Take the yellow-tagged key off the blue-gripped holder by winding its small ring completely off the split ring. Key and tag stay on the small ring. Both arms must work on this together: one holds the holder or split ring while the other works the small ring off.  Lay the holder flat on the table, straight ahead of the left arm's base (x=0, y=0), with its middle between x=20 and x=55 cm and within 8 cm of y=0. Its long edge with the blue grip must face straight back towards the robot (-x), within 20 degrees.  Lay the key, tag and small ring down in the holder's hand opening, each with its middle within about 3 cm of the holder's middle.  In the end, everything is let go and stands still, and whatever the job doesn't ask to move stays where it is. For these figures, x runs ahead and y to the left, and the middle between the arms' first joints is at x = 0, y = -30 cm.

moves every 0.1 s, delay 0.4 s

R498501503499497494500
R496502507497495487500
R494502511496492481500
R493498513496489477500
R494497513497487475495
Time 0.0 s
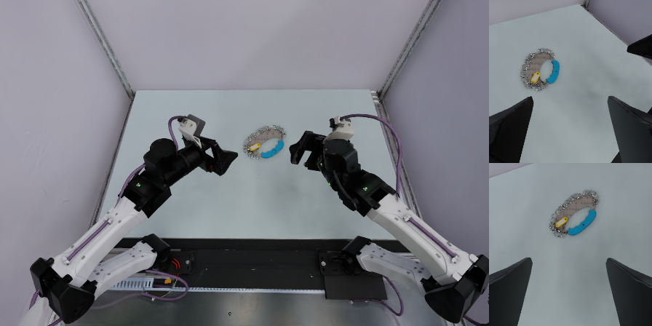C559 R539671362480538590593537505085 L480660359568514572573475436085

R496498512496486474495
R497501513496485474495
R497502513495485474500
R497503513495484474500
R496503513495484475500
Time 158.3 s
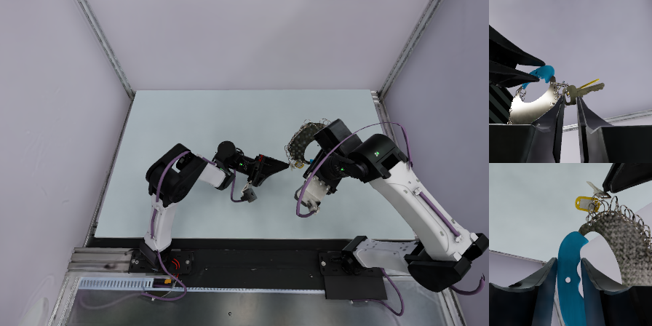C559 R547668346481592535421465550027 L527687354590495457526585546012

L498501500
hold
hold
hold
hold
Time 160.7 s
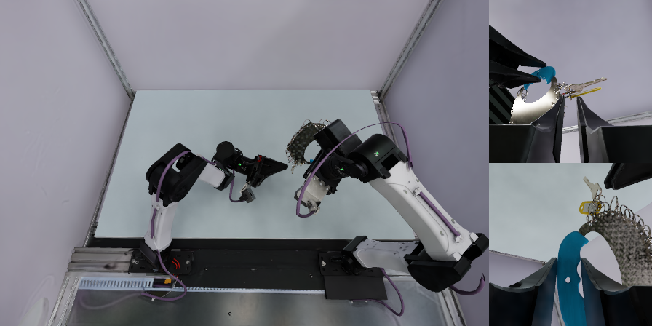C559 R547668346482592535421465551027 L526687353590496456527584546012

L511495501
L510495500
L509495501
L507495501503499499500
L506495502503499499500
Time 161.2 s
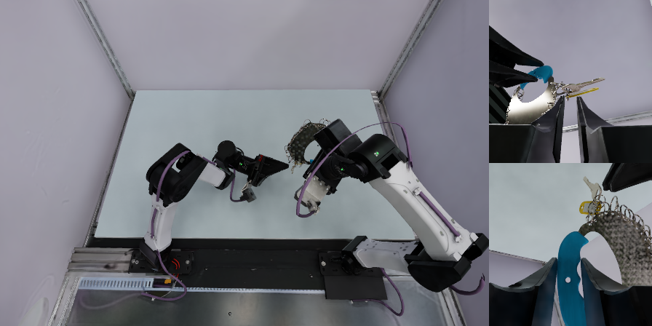C559 R547668346482592535421465551027 L527687354590496457526586545012

L506495502503499498500
L506493501503500498500
L505492500503500498500
L504495500
L501498500
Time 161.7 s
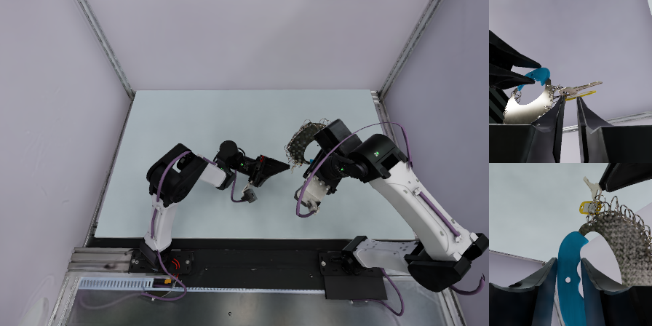C559 R547668346481592535421465550027 L528688354590497457525586545012

hold
L500498500
L500498500
L499498500
L499498500
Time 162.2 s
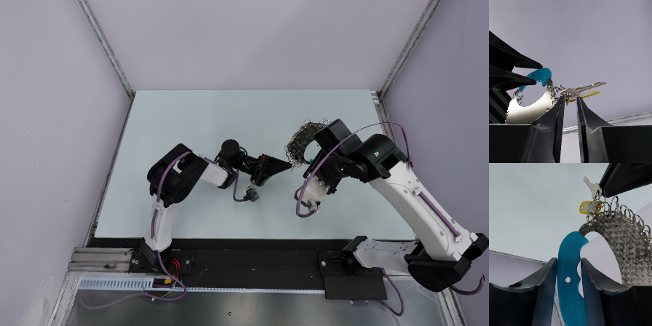C559 R547668346481592535421464550027 L530687354590496457526585547012

L499498500
L499498500
hold
hold
L500497499
L501496498
L501496498
L500496498
L500496498
L500496498
L501496498
L501498498
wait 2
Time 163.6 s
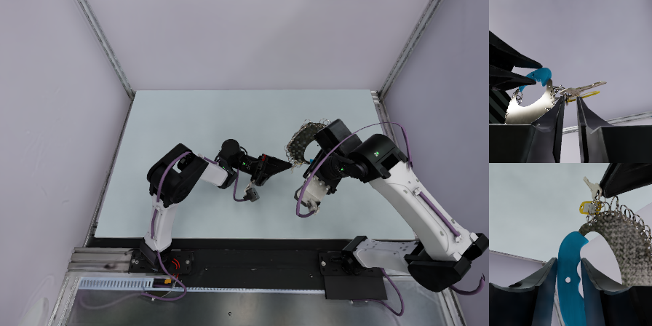C559 R547668346481592535421464550027 L530687354590496457526585547012

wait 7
L499503500
L500504500498500501500
L500504500
L500504500
L499504500
L499504500
L500504500
L500504500
L500504500
L499503500
L500503500
L500503500
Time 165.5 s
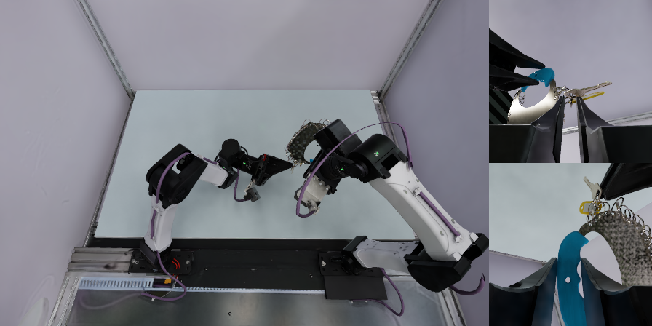C559 R547668346481592535421464550027 L530685353590496457526584547012

L500503500
L500504500
L500503500
L500503500
L500502500
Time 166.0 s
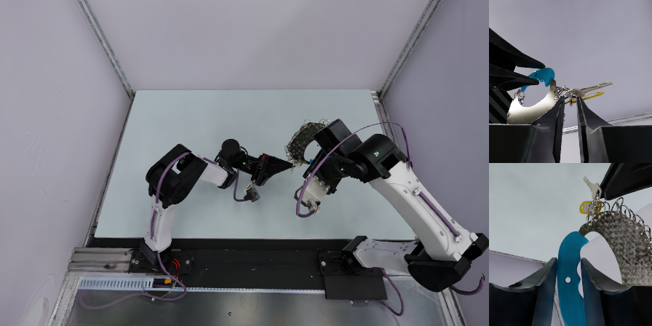C559 R547668346481592535421464550027 L530685353590496457526585546012

hold
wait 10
L500500500500500500488
L500500500500500500488
L500500500500500500494
hold
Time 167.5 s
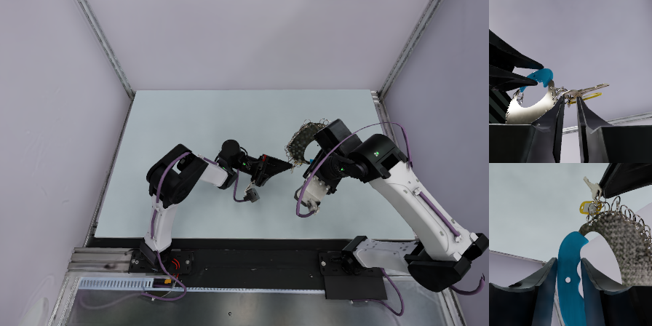C559 R547668346481592535421464550027 L530686353590496457526585546012

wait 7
R499501501500500499490 L500501500498500502499
R499501503501499497490 L500502500495500504499
R498502504501499495490 L499504500493500506499
R498502506501499494490 L499505499491501507499
R497502506502499493490 L499504499490501508499
R496500506503499493490 L498502498489501508499
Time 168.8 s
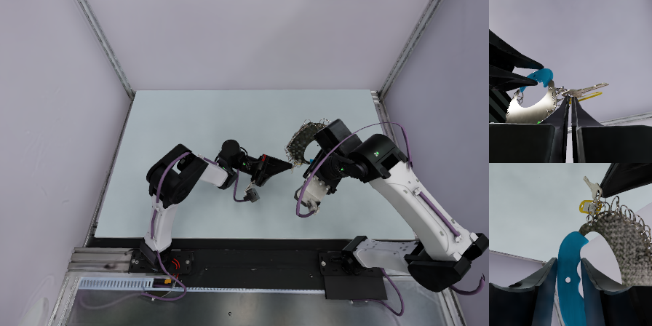C559 R547668346482592536421465550027 L530686353590496457526585546002

R496499505504499493490 L498500498488501509499
R495499505504499493490 L498500498488501509499
R495499505504500493490 L498500498488501509499
R494500505504501493490 L498501498488501509499
R494500504504501493490 L498501497488501509499
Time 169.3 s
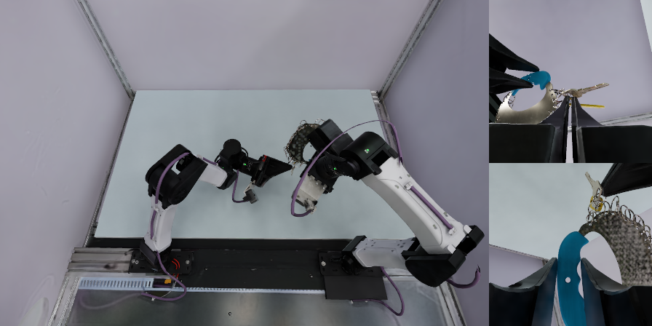C559 R547670347488593535418471550027 L530689354590498457520590539002

R494500504505501494490 L498500497489501508499
R494499503505501495490 L498499497489500508499
R494499503505501495490 L498500497490500507499
R493499503505501496490 L498500496490501507499
R493500502505501496490 L498500496491501506499
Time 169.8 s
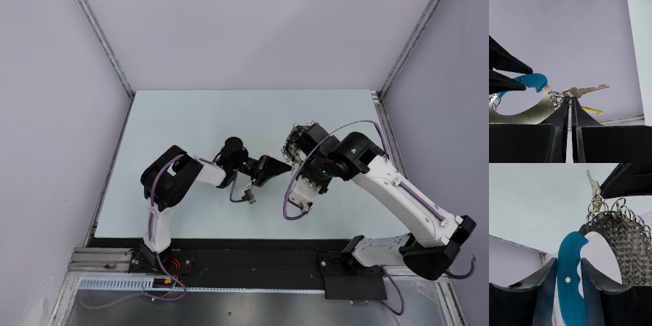C559 R545671348496593537415477547027 L530690353590501457513595530002

R493500502504501497490 L498500495492501506499
R492499501505501497490 L498499495493501505499
R493498502504501499490 L498498495494501504499
R494498502504500499490 L499498496495501503499
R496497503503501500490 L499498496495501503499
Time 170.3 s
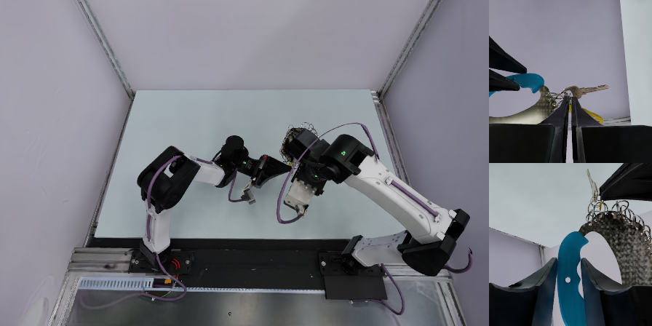C559 R543672348501592540413482546027 L530691353591503458507597523002

R496497503 L499498496495501503499
R496497502 L499497496496501503499
R496497502 L499497496497501502499
R496497502 L499497496
R497497503 L500498497
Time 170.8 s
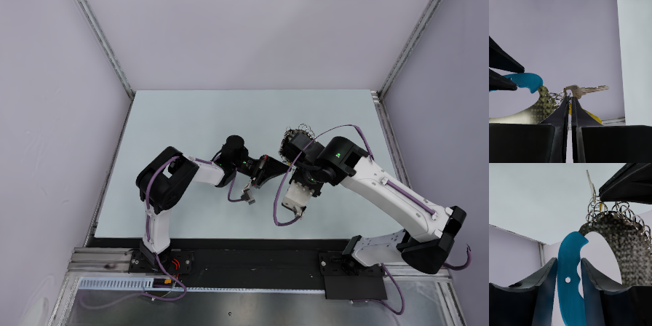C559 R542673348504591541413483545027 L530691353591504458505598520002

R498497503 L500499498
R498497503
R498497502
R499497502
R499497502
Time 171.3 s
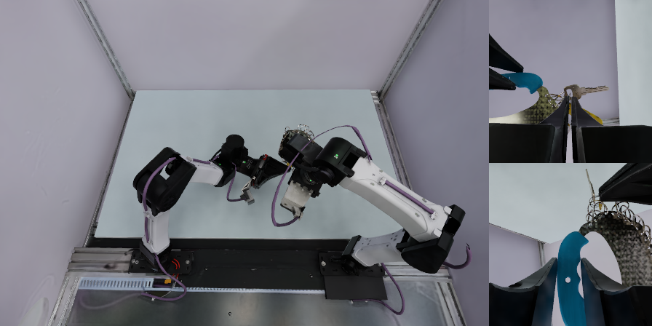C559 R542673348505591542413483546027 L529691353591505458502599517002

R499497501
R499497501
R499497501
R499497501
R499497501
R499498501
R499498501
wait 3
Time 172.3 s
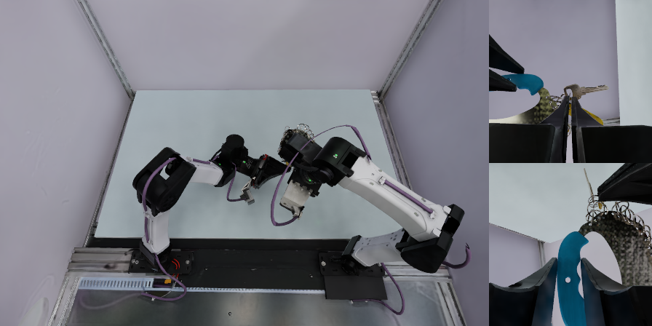C559 R542672348505590542413483546027 L529690353591505458503598517002

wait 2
R499500500501498501490 L500502499499501501499
R498500500501496500490 L500502499
R498500500502495501490 L500502499498501502499
R498501500502494501490 L501503499497500502499
R498501500502494502490 L501503499496500503499
R497501500503493502490 L501503499496500503499
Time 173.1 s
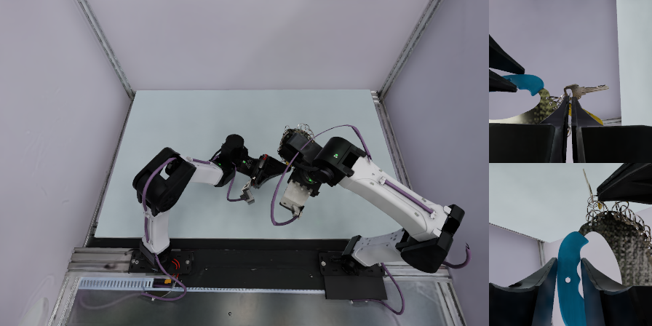C559 R541672349504590543413483546027 L529690353591505458503598518002

R497501500502493503490 L501503499496500503499
R496502500502493504490 L501503500496500503499
R496502500502493504490 L501503500496499503499
R495502501502493505490 L501503501496499503499
R494502501502493506490 L501503501497499503499
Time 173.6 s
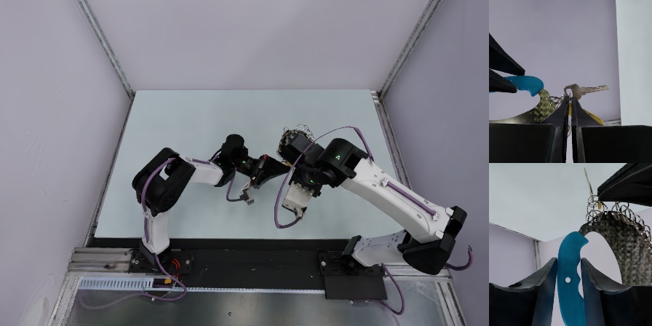C559 R542672348503590543410483541027 L529690352590505457503598517002

R494502501502493507490 L501503502497499503499
R493501501501494507490 L501502502498499502499
R493501501501495507490 L501501502
R491500501501496507490 L501501502
R491501501501497507490 L501501502
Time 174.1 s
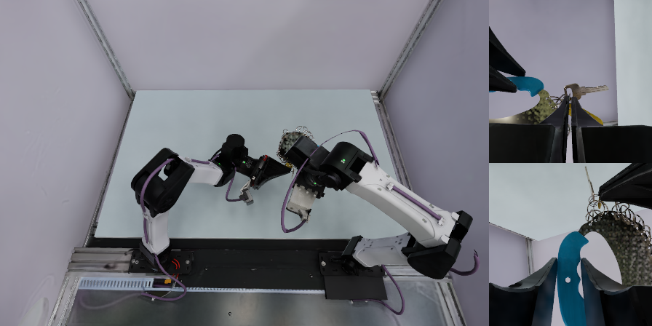C559 R542672348501589545408483535027 L529690352590506456501599515002

R491500501501497507490 L501501502
R492499501501498507490
R491499501501498506490
R491499501500498505490
R491499501500498504490
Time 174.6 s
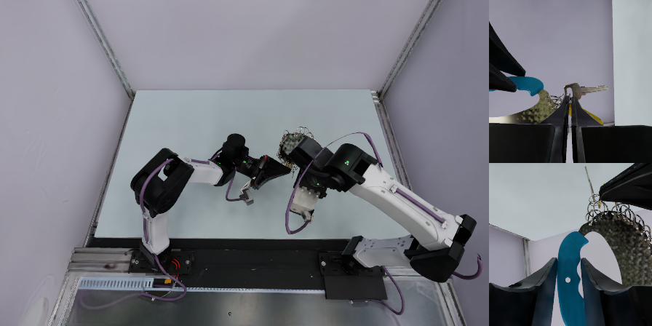C559 R543673348499589546407482533027 L529691352590506456500599513002

R491499501500498504490
R491498501500498504490
R492498501500498503490
R492498501500498503490
R493498501501499503490
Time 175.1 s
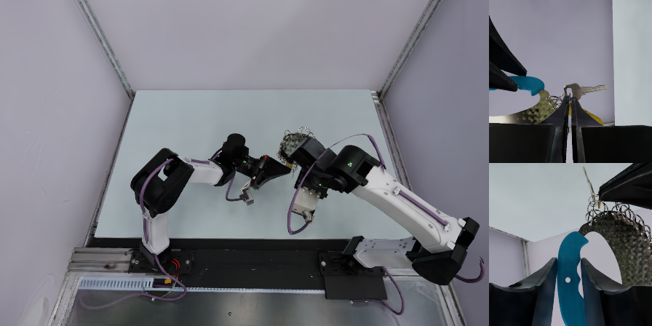C559 R543673348497589546407480532027 L529691352590506456500599514002

R493498501501499503490
R493498501501499503490
R494498501501499503490
R494498501
R494498501
R494498501
R494498501
R494498501
R494498501
R494498502500499502490
R495498503
R495498504499501501490
R495498504
R495498505499502500490
R495498505498503499490
R510506501495506490490 L499498501
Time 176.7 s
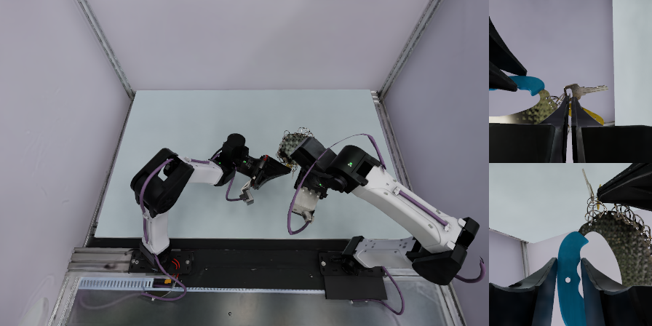C559 R543673348496589546407480532027 L529691352590506456500599514001

R527521495490509480490 L497495504503500497499
R534526491488512476490 L497495504503500497499
R536525489489513475490 L497494503503500497499
R538523488489514474490 L498494501503500497499
R542523487489515472490 L498495501502500498499
